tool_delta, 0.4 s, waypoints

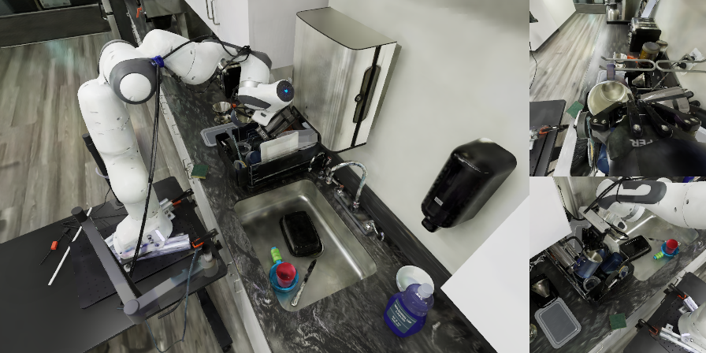R -48 726 1106, -34 66 67, 89 0 45, 6. Camera 1172, 0 71 70, 100 0 0

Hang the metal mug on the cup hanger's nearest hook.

R499494499500501500495
